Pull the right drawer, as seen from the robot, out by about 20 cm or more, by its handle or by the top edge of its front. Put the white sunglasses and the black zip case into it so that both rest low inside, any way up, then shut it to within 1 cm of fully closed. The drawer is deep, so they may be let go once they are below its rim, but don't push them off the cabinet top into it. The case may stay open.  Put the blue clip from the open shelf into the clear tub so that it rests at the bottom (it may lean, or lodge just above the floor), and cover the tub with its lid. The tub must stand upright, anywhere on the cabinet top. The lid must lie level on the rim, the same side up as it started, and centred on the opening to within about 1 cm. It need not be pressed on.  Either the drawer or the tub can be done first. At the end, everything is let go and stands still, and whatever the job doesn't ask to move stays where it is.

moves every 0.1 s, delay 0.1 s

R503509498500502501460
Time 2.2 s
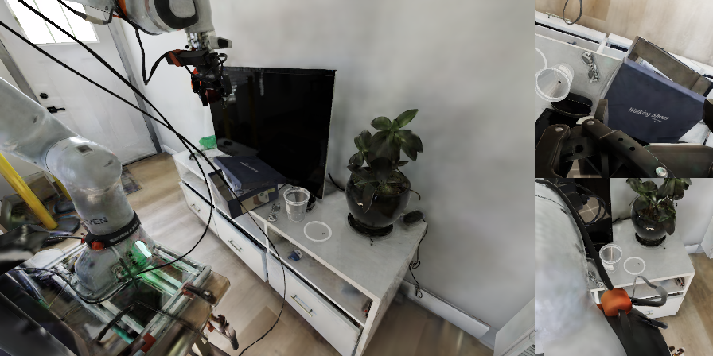C532 R450548443498600502412497548087e377471347

R506518497500505503460
R512532494500508504460
R516542493501511506462
R520553491501514507471
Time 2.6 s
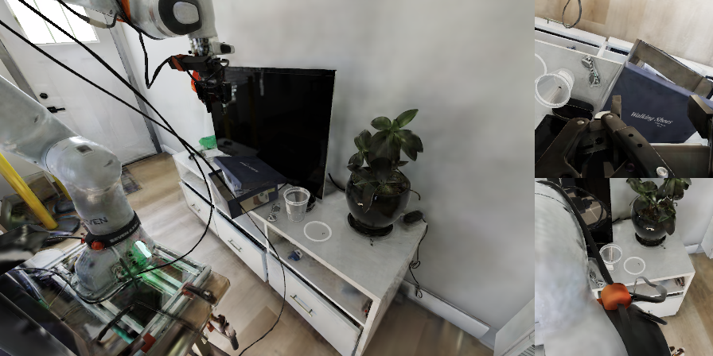C532 R452555442495600501415495552055e379471349

R521559490501516508481
R523565489502518509491
R524569489502518509500
R525573487503519509500
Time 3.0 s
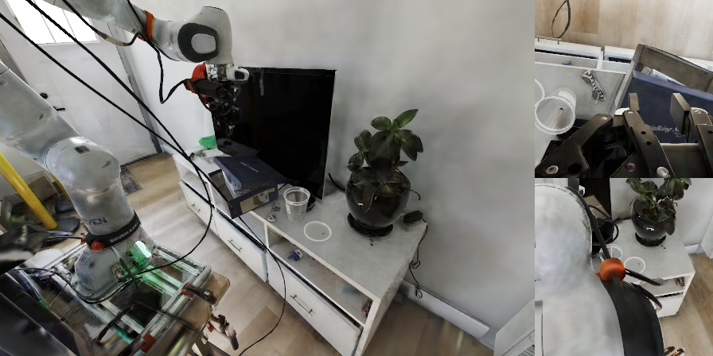C532 R458573438487599503424488564036e384470356

R526575486503520508500
R527577485503520508500
R527579484503520508500
R528580483504520507500
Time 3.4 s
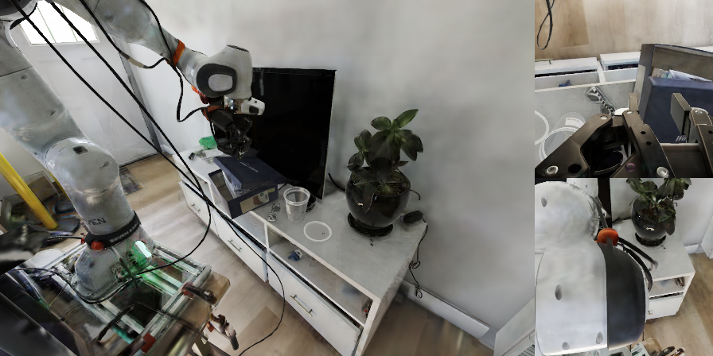C532 R465596434479597509441480578036e394471367

R529582482504520506500
R529583480504520504500
R529583479504521503500
R529583478504521502500
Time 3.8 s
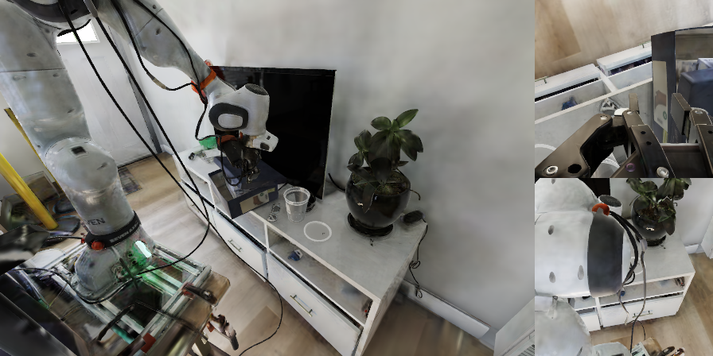C532 R471620428476595519461473588036e408476381

R530582478505521501500
R531582480506521501500
R531582481507522500500
R531583482507523499500
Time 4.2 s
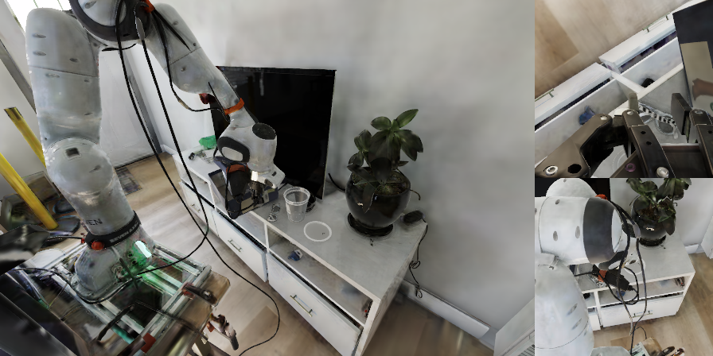C532 R477643421480593530483467593036e423486392

R531583482508523498500
R530582483508524497500
R530581483509524496500
R529580484508525495500
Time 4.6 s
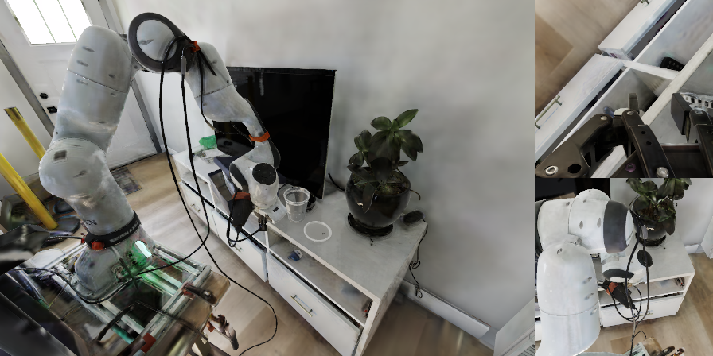C532 R483666415490591541507459591036e440503395

R529579484508526495500
R528578485507526494500
R528576486507526493500
R527574489507526492500
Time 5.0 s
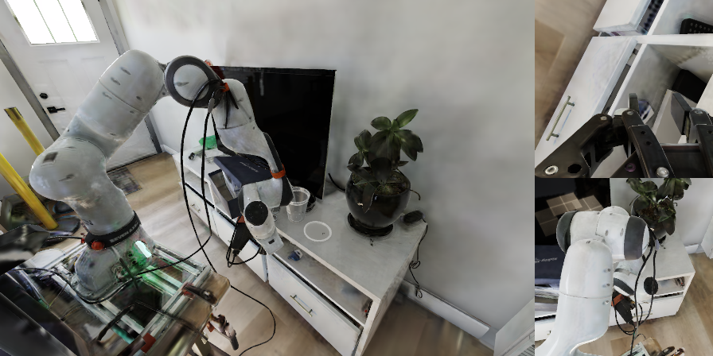C532 R488688409506588548529453583036e453521392

R526571489506527492500
R525568490504526492500
R524564491503525492500
R524559494502523492500
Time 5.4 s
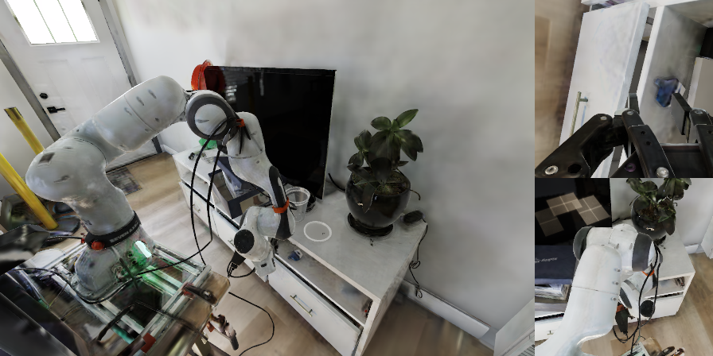C532 R493707406525584547548447570036e459540391

R524554495501521493500
R523546499500517494500
R522540502500513496500
R517527505500508497500
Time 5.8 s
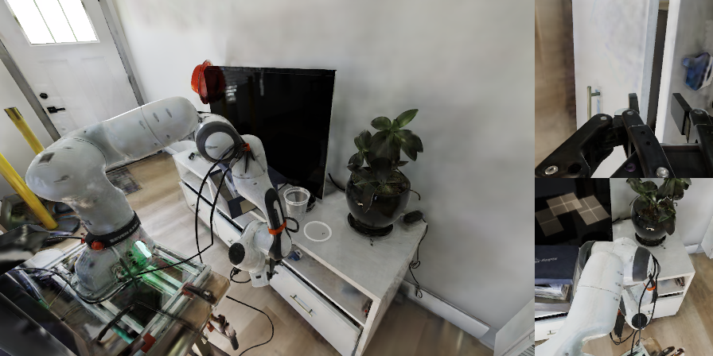C532 R497721404538583542558444559036e460554391

R513516504499504498500
R509508503
R507503501
R506501500
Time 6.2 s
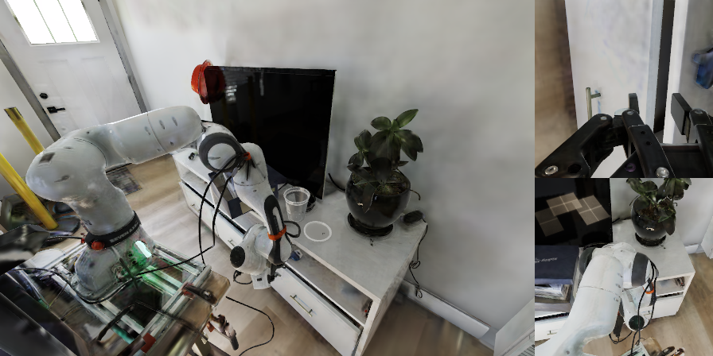C532 R499725405540582541559442557036e459559392

R504501499
R503501500
hold
hold
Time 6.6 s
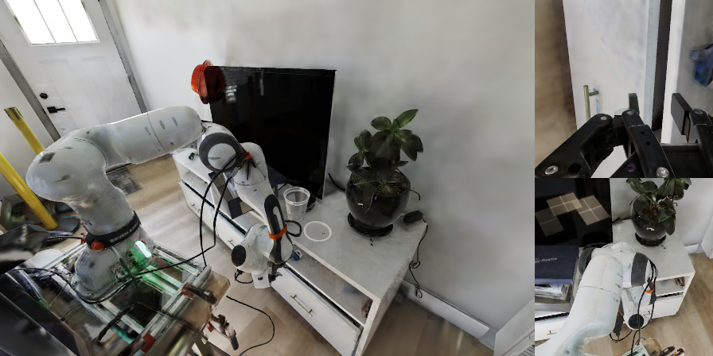C532 R501725406541582540560443556036e459559392

hold
hold
R500500498
hold
hold
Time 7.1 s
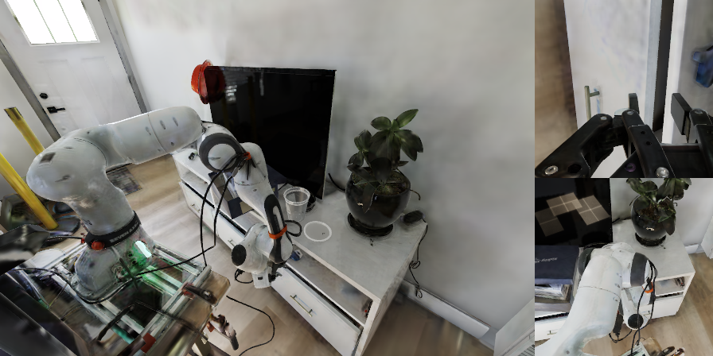C532 R500726405541582540560443557036e459560392

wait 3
R503506503
R505512506
R511526511
R514538516
R515541517
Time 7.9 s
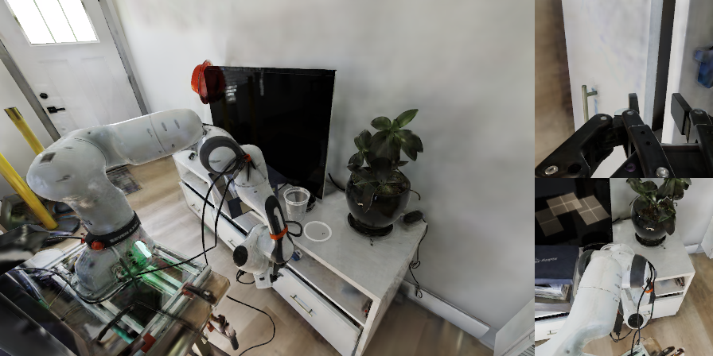C532 R503729407541582539558443558036e458565393

R514539517
R510530513e492536494
R507520509e495525492
R505512505
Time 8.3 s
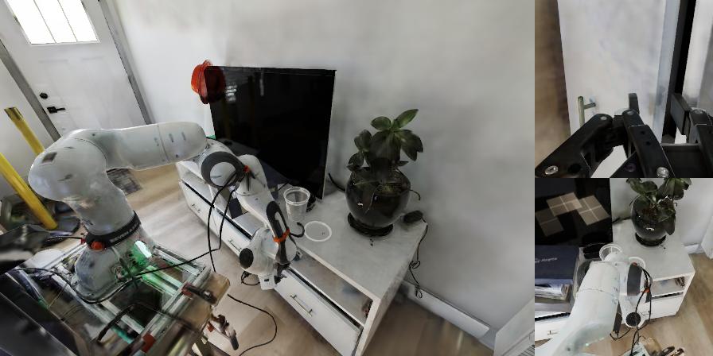C532 R505738411541582539558443559036e455574394

R505506501
R504502500
R504501500
R503500500502501501464
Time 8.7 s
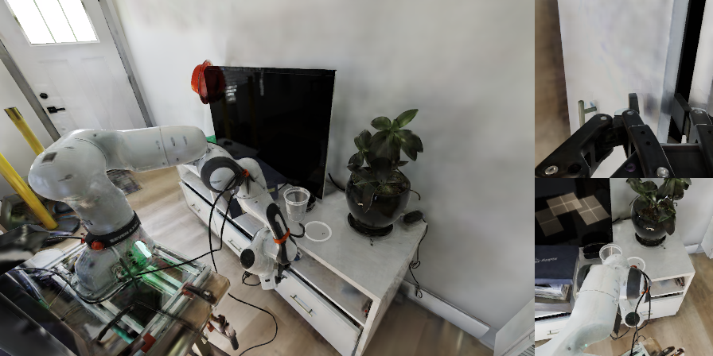C532 R506740411541583539558444559036e455576393

R503500501502501501464
R497502496502501500467
R490505490501500500473
R480505480498500504473
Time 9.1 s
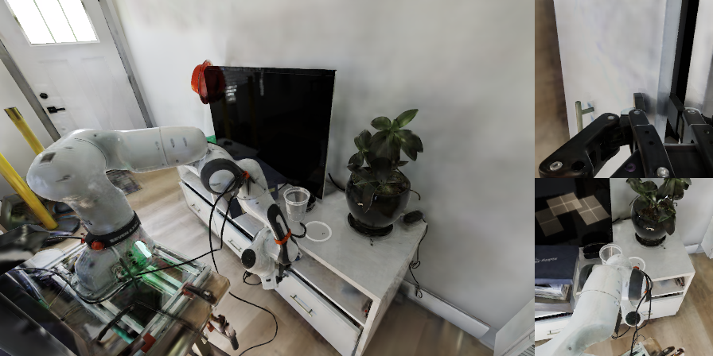C532 R507739412541582539559443557026e455576392

R469505471494500507473
R457504460490500511490
R447504450487500515490
R440504443484500517490
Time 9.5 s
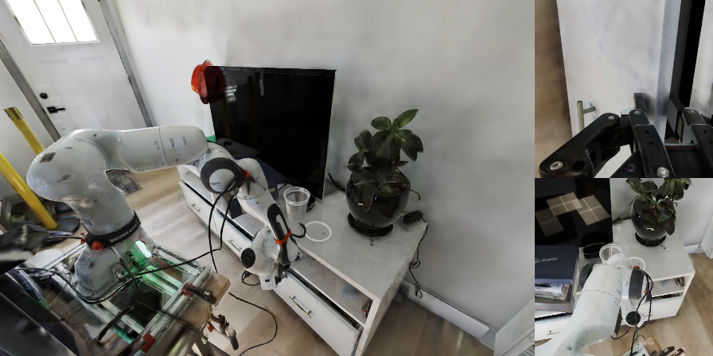C532 R503739409538585536561448559025e456575392

R436504440483500518490
R435504439483500518476
R436503439484499518476
R437503441484499518477
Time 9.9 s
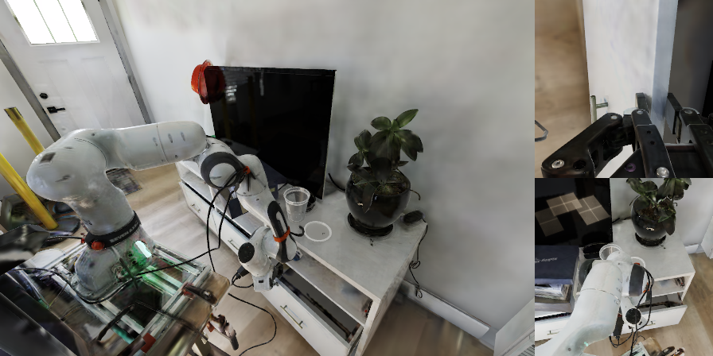C532 R491739396524594523568467565021e457572392

R439503442484499517490e500500499
R441503443485500517490e500503497
R442503445485500517490
R448503450489499512490
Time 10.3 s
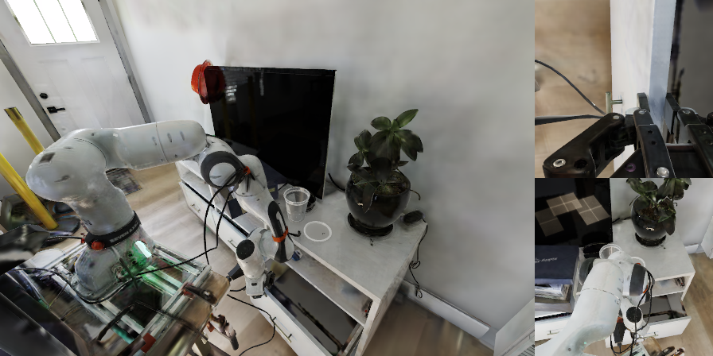C532 R478739384509599509572487569019e457571392

R454503456492499508490
R464503465496499505490
R472503473497499503490
R480503480499499502522
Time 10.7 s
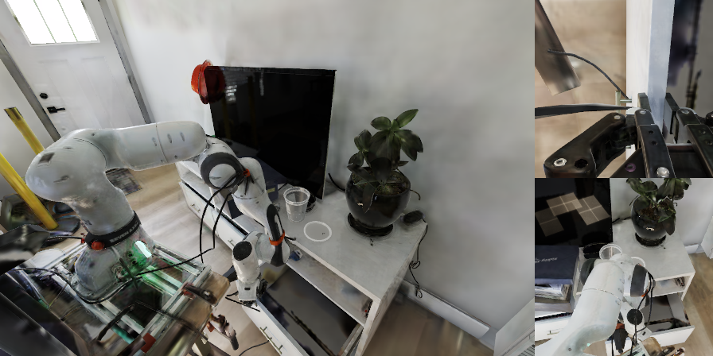C532 R469739375503600503572496569018e457571391

R486503486499499501522
R489503489500499500522
R492501492500499500513
R495500495501499499505
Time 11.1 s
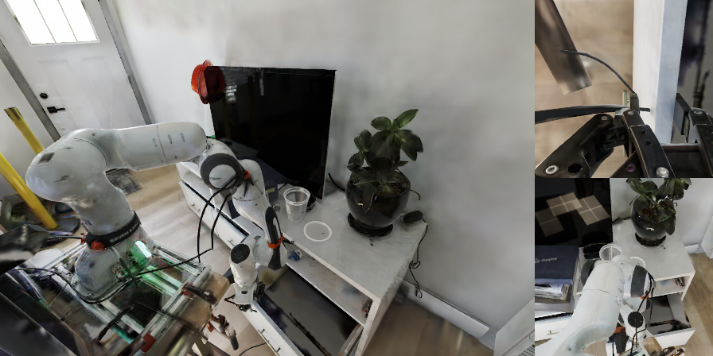C532 R467740372502600502572498569040e457572391

R497498497
R496498497
R496497498
R496496498
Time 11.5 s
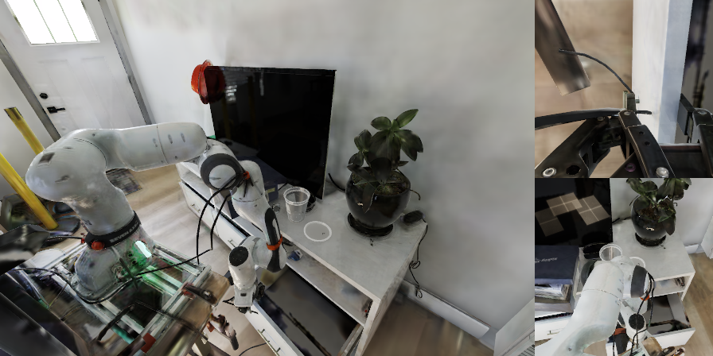C532 R467741372503600503572495569040e457572391

R496496498
R496496498
R496496499
R497497499
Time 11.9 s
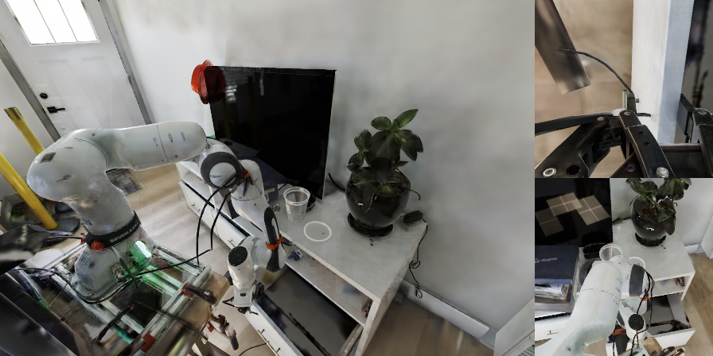C532 R466740372503600503572496570040e457572392

R498497500
R499498500
hold
hold
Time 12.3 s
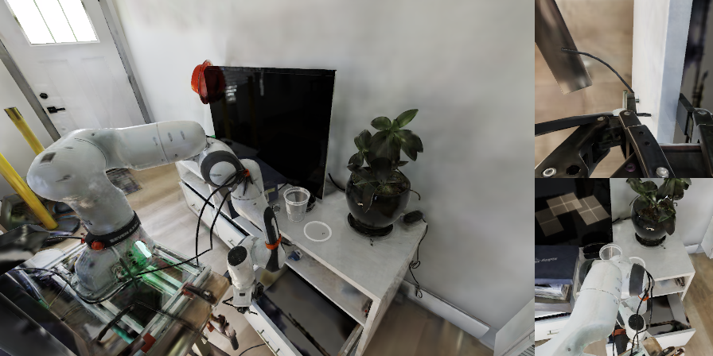C532 R466740372503600503572496570040e457571392

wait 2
R500490500
R500480500
R502468502
R505459504
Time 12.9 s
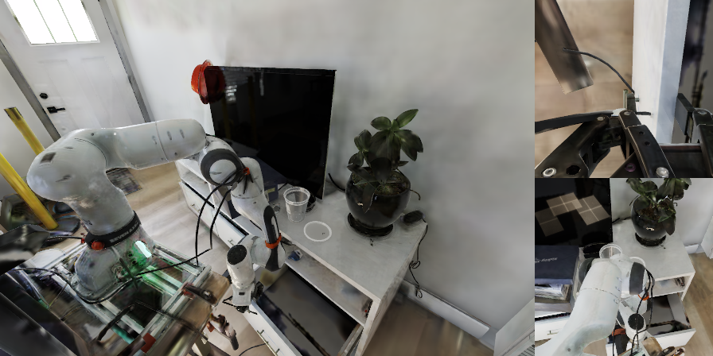C532 R465736372502600503572496570040e457568392

R510461508502495499537
R515465512504490497537
R523472519507482494534e497468516
R529477525509475492525e494473521
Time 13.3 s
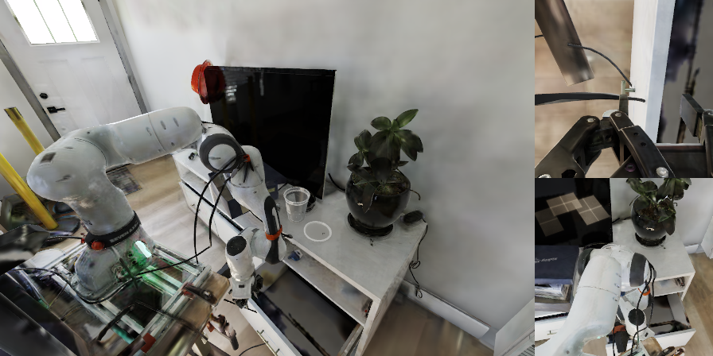C532 R467726373503600504566495575061e458558394

R534481530510468489516
R537483536511463488507
R540485540511460485500
R542486541511458484500
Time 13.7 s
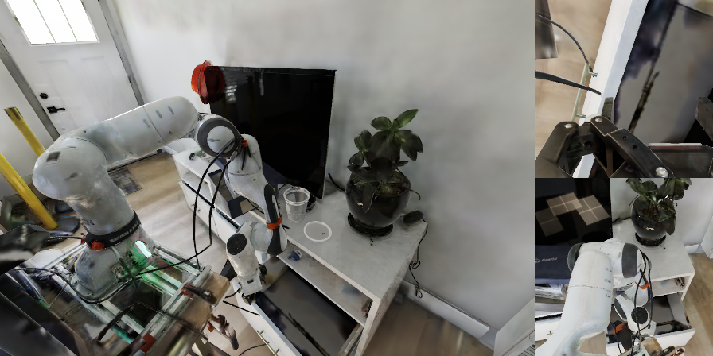C532 R477721381511598515537481591077e456552400

R544488542511457481500
R544489542510456479500
R543491543509457476500e488507521
R542492543509458474500e489512519
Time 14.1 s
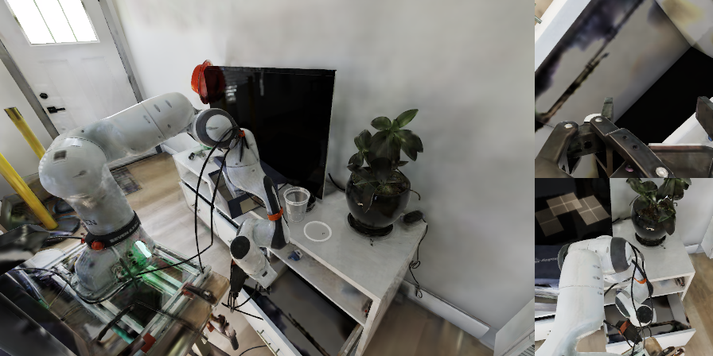C532 R489717392521592532491469595077e453551406

R540495542508460471500
R538500541507461470500
R534504539506463468500
R533508538506465467500
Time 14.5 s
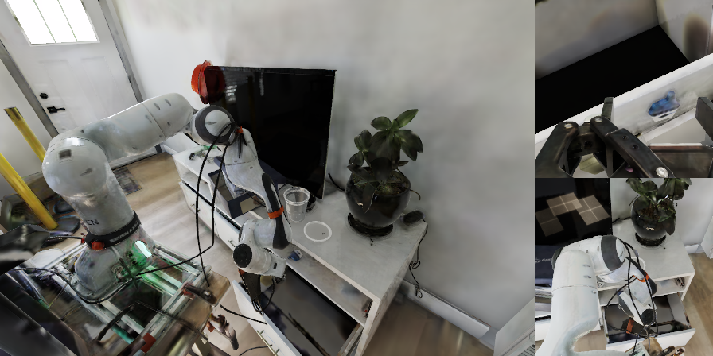C532 R499713403531581549447472580077e451553409

R531511536505469467500
R529514535505472468500
R524518533504477473500
R520520532503481477500
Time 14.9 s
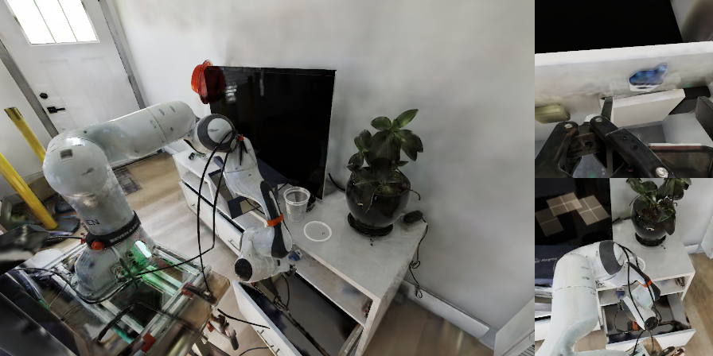C532 R507713410541567562422491562077e450560409

R513519526503487486500
R508516520503491492500
R505512516503494496500
R504509513503496498500
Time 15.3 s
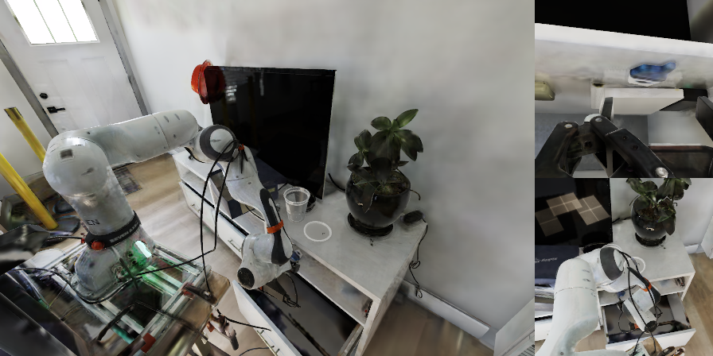C532 R510716414543562565417500555077e450566409

R503507512503496499500
R502507512503497499500
R501507510502497500500
R500506507
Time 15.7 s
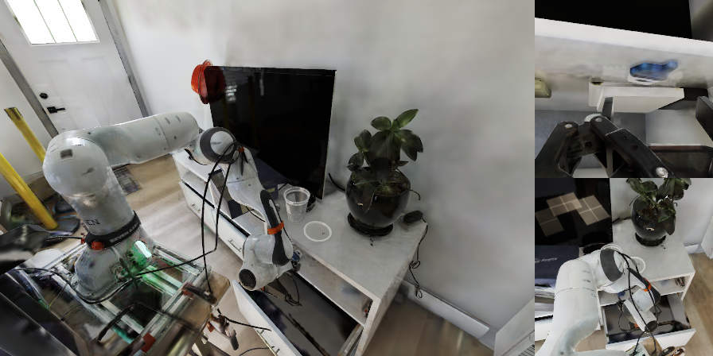C532 R511717416543560567416500553077e449568408

R500504504
R500501502
hold
R500498499
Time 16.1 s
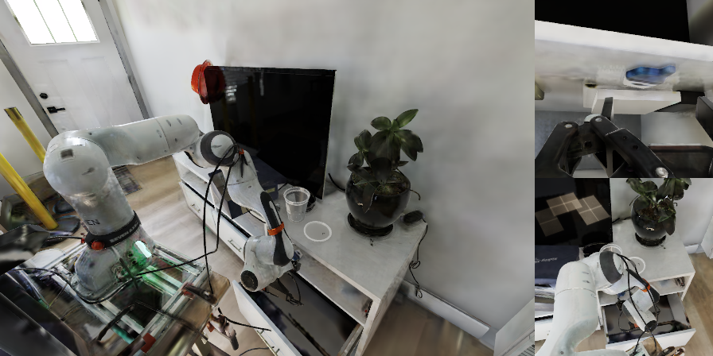C532 R511718417542560568415500552077e449570409

R499498499
R499498500
R498498500
R498498500
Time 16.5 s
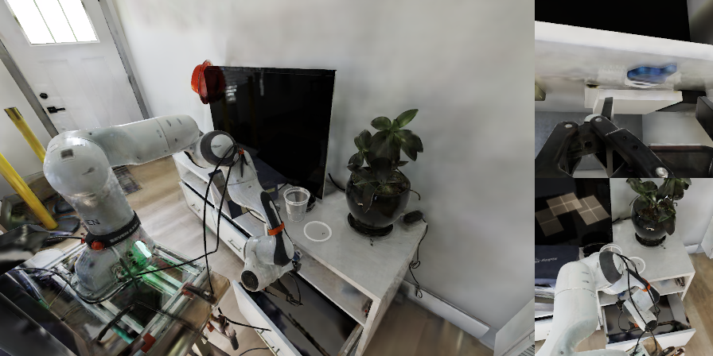C532 R511718417542560568415499553077e448570409

R498498500
R498498500
R498498500
R502503505
R505508509500501500500
R512519519500502500500
R519530528500503500500
R521535528499503500500
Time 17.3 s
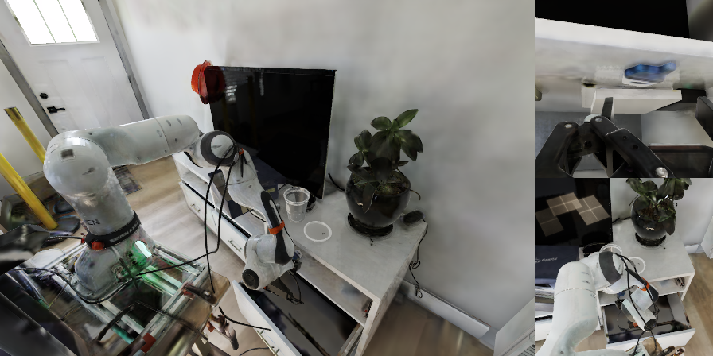C532 R512719421541560569415499552077e448572409

R521535525499503499500e498533484
R516528515499503499500e500526483
R514521508500503499500
R513514500500503499500
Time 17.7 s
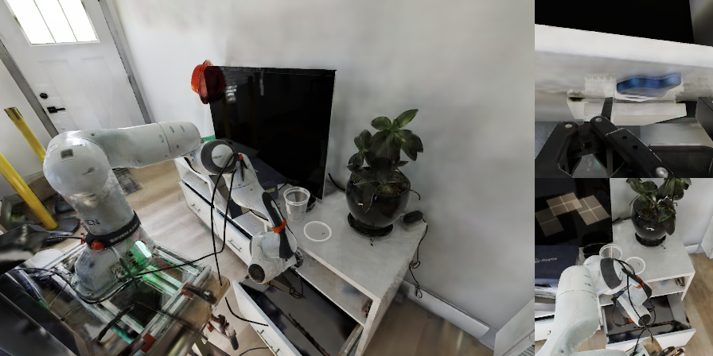C532 R515726428541561568415498552077e447577408

R511510497500503498500
R509508496500503499500
R507508497499503499500
R507507498
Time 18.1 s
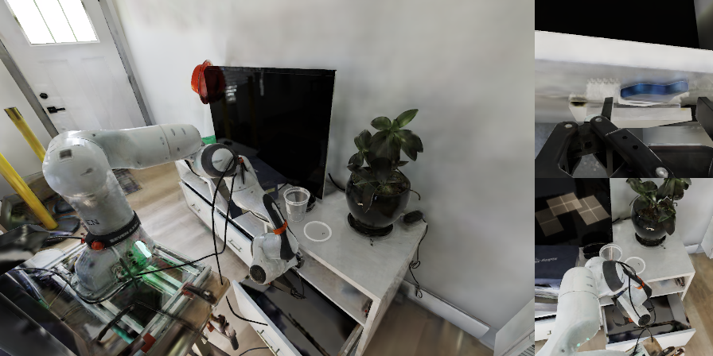C532 R516727428542560568415498553077e447579406

R507507499
R506505499500502499460
R504504498500501498460
R501496497500500498460
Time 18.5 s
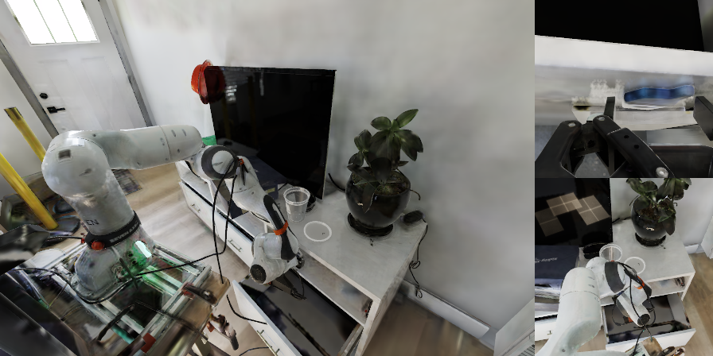C532 R517728428543560567416498555064e447579405

R499488497499500499460
R490479492500500500460
R482470487500500500460e508463509
R477464484499499504460
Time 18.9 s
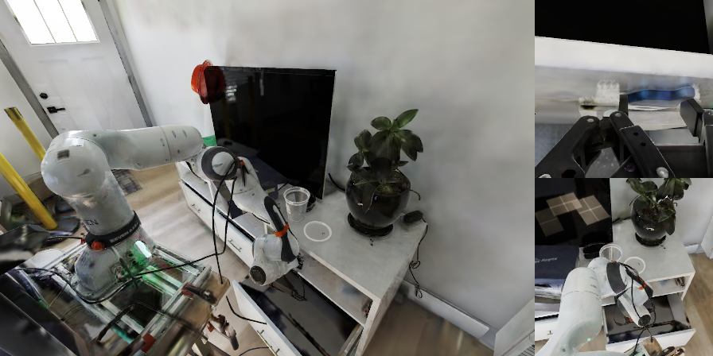C532 R517727426544560567417500555052e448578404

R475461483498498508460
R472455481496496512490
R469449477494495516490
R464442472491495519490e492432531
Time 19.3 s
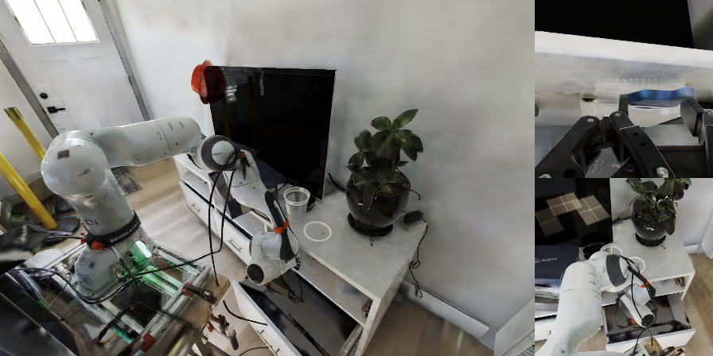C532 R512721420537566566415496552052e450568407

R460437469488496521490e486427535
R456430471485496522490
R454425474483496523490
R457418478483497522490
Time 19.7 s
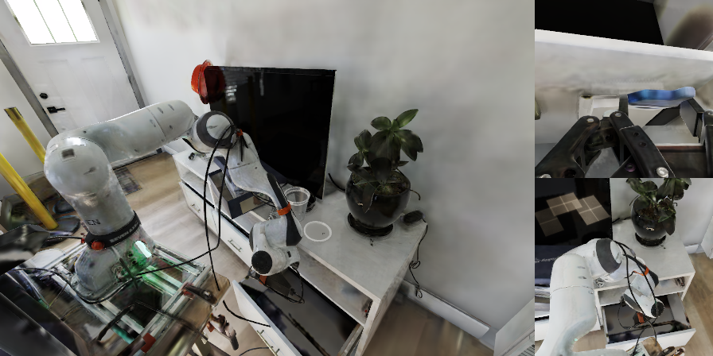C532 R505707409518580557413486547052e448552412

R461413481483499520490
R467407488484500518490
R471404494485501516490
R477402503486502514490
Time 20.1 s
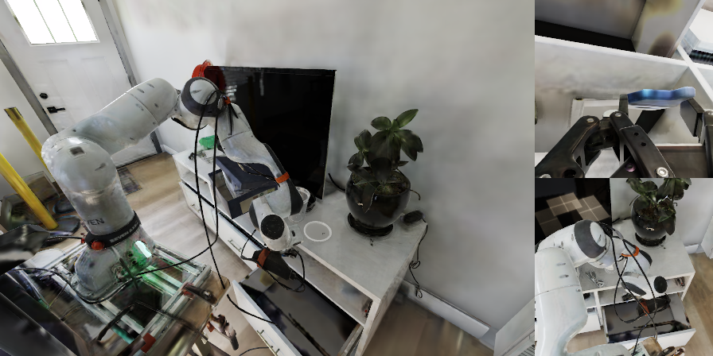C532 R500686404501591541413481546052e440533418

R481402509486503512490
R487404517487505510490e448420497
R490406522488505509490e448426493
R495412530489506506490
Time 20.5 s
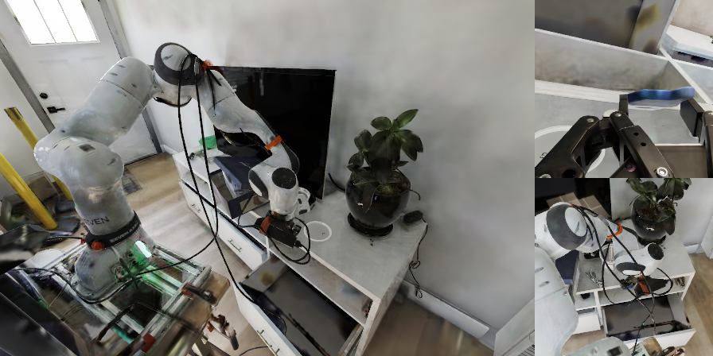C532 R503660407493596525414481548052e428514421

R499416534490507504490
R504427540489508502490
R508435544489508501490
R514448550489508499490e471487506
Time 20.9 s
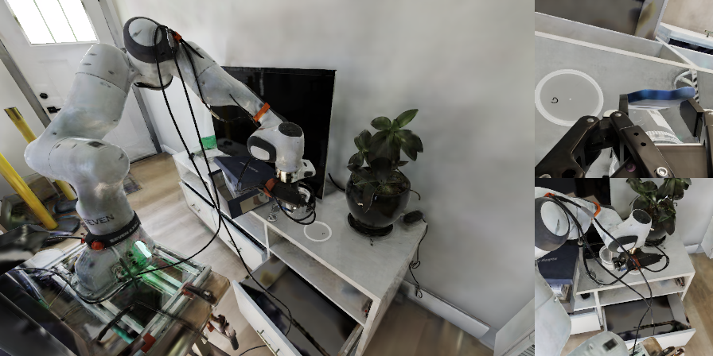C532 R509636419495599514416488552052e417503420

R518457552490508499490e479498510
R519471549491508499490
R520480545491508499490
R515498532491507501490
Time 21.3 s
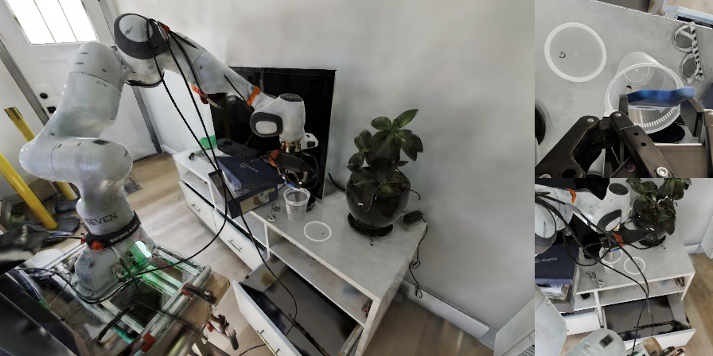C532 R517625437501600508417496556052e412503423

R511512523491507502490
R503515510493506502490
R498513502495505503490
R495507498497504503490
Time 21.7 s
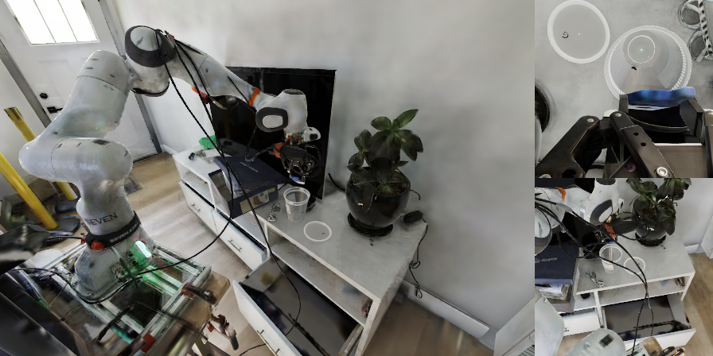C532 R522627443503600501418502558052e413509427

R493501498499504504490
R492498499500504504490
R491497499500504504490
R492497499500504503490
